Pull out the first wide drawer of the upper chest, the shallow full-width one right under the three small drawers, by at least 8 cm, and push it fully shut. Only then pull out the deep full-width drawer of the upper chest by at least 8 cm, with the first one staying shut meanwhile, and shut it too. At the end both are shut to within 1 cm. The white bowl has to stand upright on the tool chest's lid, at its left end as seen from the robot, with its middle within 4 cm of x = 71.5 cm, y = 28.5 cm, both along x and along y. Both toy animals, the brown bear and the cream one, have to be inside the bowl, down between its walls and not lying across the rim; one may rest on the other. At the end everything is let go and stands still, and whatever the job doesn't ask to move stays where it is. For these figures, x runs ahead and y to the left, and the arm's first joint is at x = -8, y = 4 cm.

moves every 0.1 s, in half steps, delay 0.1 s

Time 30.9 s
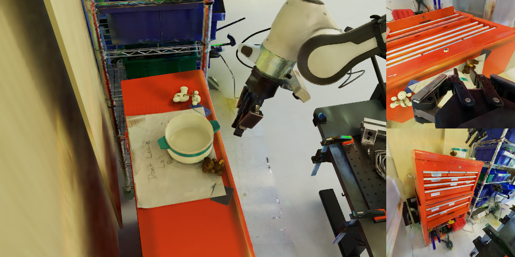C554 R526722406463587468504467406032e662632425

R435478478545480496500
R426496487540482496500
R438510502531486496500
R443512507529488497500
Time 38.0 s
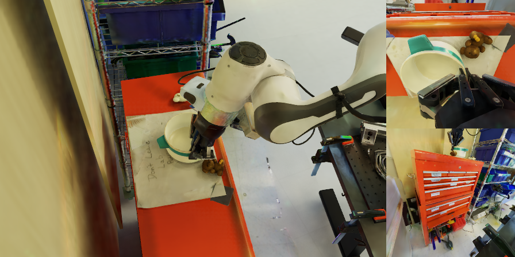C554 R499732396469595494517499401008e638655413

R503398486502494496493
R514404455502490496493
R526438426502486496493
R533468409504484496493
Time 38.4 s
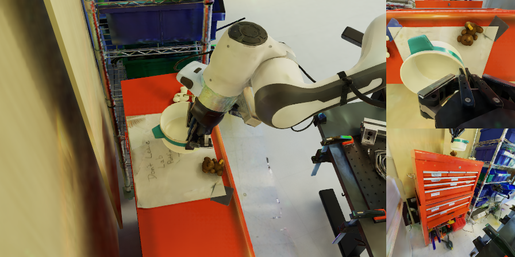C554 R498718392468594492519498402008e638655413

R538492407504484496493
R538500412506484496493
R538502416506486496493
R537504422508486497493
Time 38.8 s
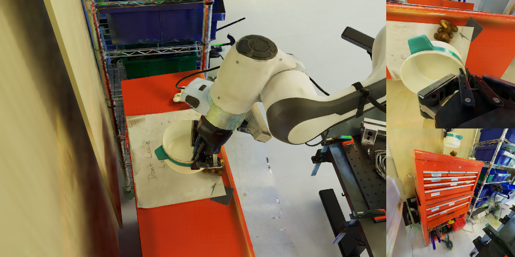C554 R502718375470595488528497404008e640654409

R537504422508486497493
R538506421508486497493
R538506421505488498493
R535508421505488498493
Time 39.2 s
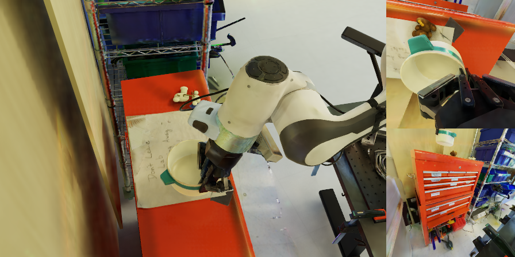C554 R507719361471595486535497406008e641654405

R533508421507488499493
R531508421507488499493
R527510420507488499493
R524512418506488501493
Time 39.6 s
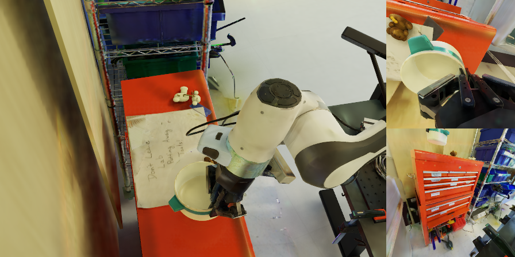C554 R512720348473595484541497409008e642655402

R518514424508488502493
R511530443508490502493
R505540460508494502493
R498544477505496503493
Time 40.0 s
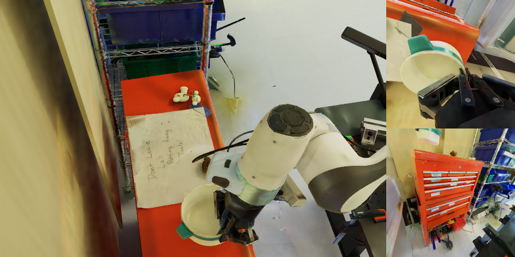C554 R516724337475595484546497411007e642657398

R492532489504498504493
R492526498504498504493
R495522502505498503493
R496522503
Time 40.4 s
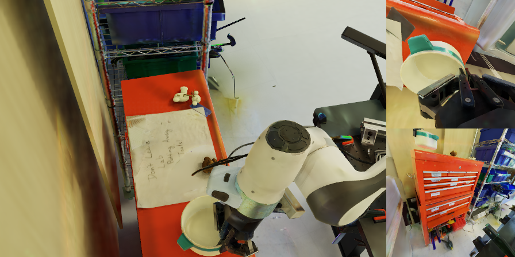C554 R516730335474595484546497411007e641660397

R499520502
R499520502
R499516502
R500514504
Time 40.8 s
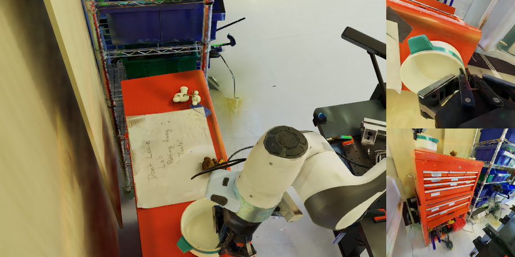C554 R515733335475595484546497411007e641661396

R500516504
R500514504
R501510503
R501506503
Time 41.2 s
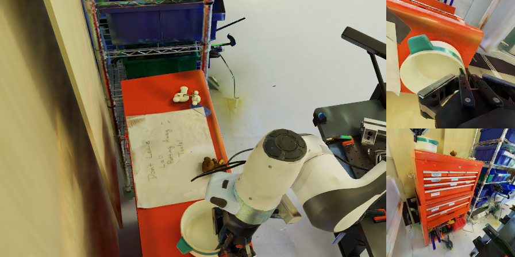C554 R515734335474595484546497411007e641661396

R503506504
R503506504
R503504504
R503504504
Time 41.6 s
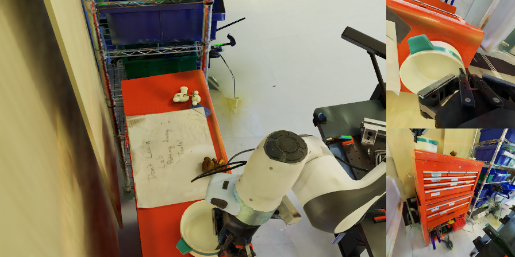C554 R515735335474595485547499412007e641661396

R502504505
R502504505
R502504505
R502504505
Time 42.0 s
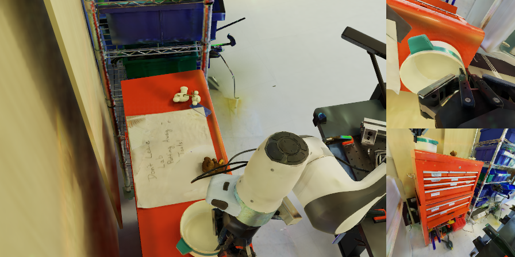C554 R515735335473595485547499412007e641661396

R503502504500502500540
R503502504500502500540
R504502504500502500540
R502494501500502500540
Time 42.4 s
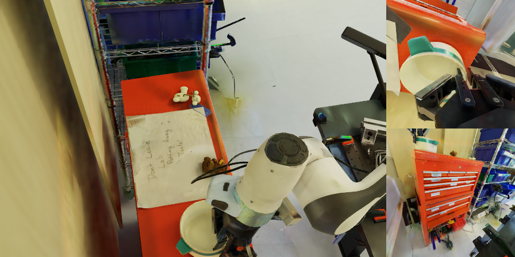C554 R515737336473595486547500412027e641661396

R500486500500500500540
R501484498500500500535
R504464500500502500527
R508446502500502500518
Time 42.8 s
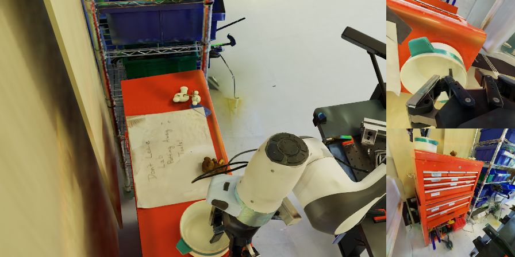C554 R515736336473595485547500412056e641660396

R511420519501506498509
R515402537502510496500
R508422564503512495500
R500452585503512495500
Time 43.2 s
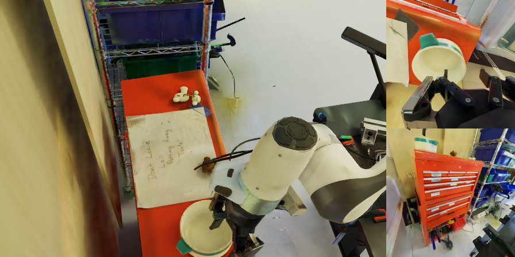C554 R515722339471595486543500410070e643656399

R495482598502512492500
R498506575502510492500
R499512573501508494500
R501512574501508494500
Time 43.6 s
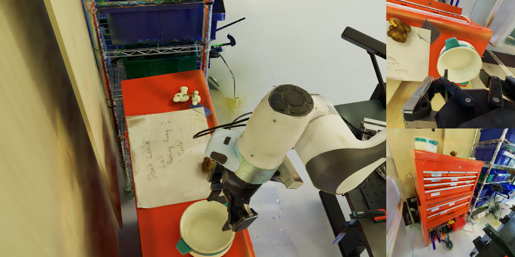C554 R513719352471595488537500407070e644652403

R499508582501510494500
R498504566500508496500
R496502570499508497500
R496502574497508496500
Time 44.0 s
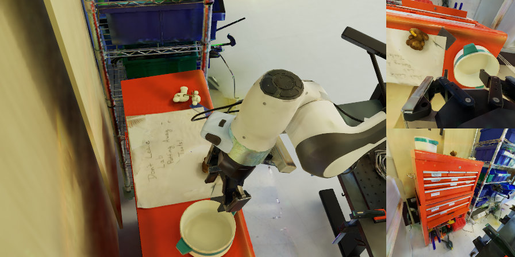C554 R512720363472596491532501405070e644650406

R493504584497508496500
R494502564496506498500
R493502566496506498500
R491502567496506498500
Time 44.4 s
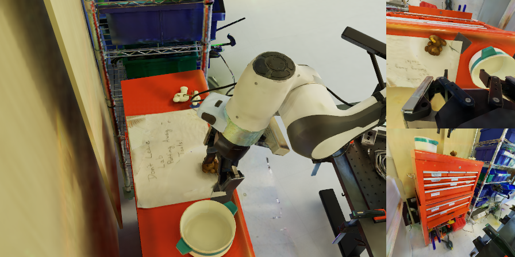C554 R510720376473596494526501403070e644649409

R488504577496506498500
R490504560
R491504563496504498500
R489502566496504498500
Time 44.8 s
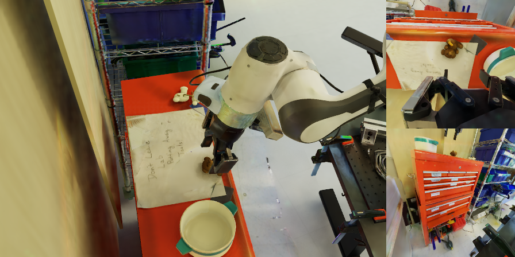C554 R509721387473596496520501402070e644648413

R486502576496506500500
R489502557494502499500
R490502560494502499500
R488502563494504499500
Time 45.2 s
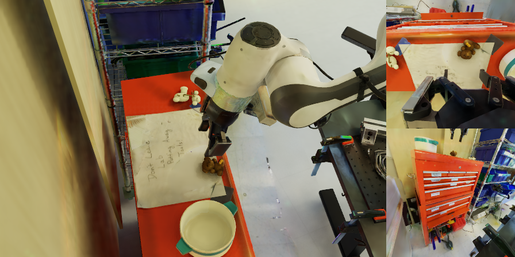C554 R507721399473596498515502401070e643648416

R487502574495504497500
R489502557494502499500
R488504559495502497500
R486504563495502497500
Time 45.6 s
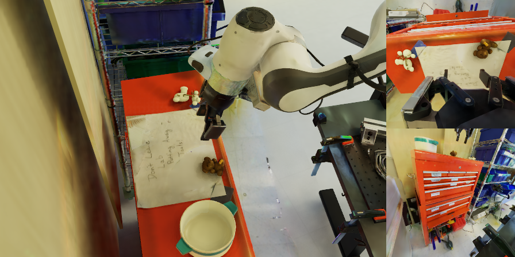C554 R505721409473596499510502400070e643648418

R484506572495504497500
R485506555495502497500
R482506558495502497500
R478508561496502496500
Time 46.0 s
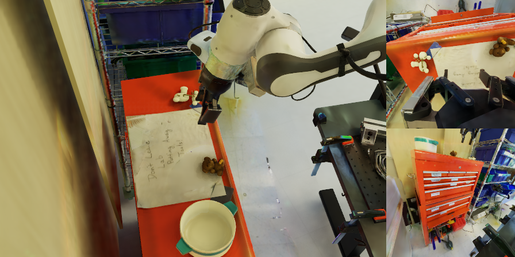C554 R504721422473596501504502400070e642648422

R475508572496504496500
R474508556496502496500
R470512559495502497500
R468514560495502497500
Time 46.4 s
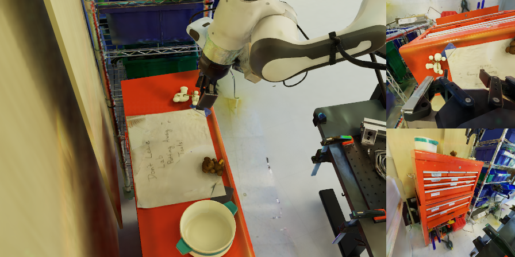C554 R503721434474597502498502400070e640649425

R467514562495502497500
R469512552
R469516543497500496500
R472518533
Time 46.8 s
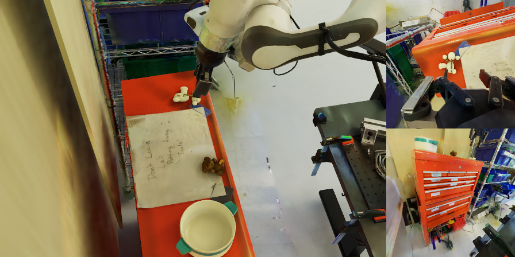C554 R502722444475597503493501400070e638651428

R472518524496498498500
R475518519
R477516515495498497500
R478514513495498497500
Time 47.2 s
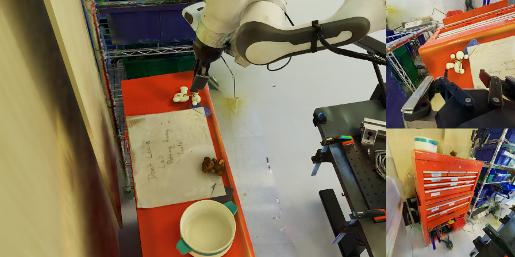C554 R501724449475597504491502400070e636654430

R478512512495496497500
R478512509
R478514509496496498500
R479514505
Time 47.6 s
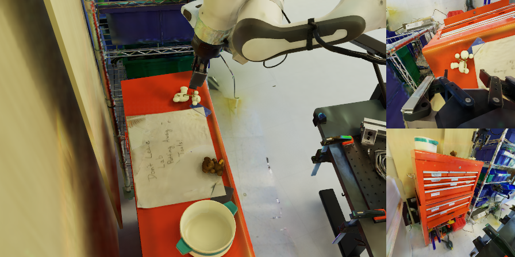C554 R500724452476597504489502401070e635655431

R482512500496496498500
R482510495496494498500
R484508492494494499500
R484508492494494499500
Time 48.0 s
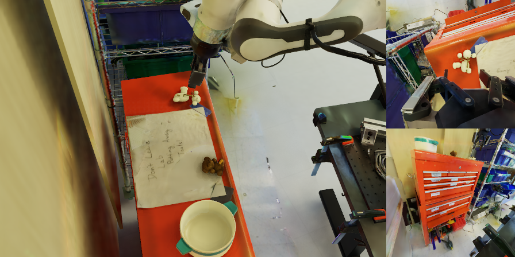C554 R499725453476597505489502401070e634656431

R486508493494494499500
R484504496497494501500
R484496496
R487488495
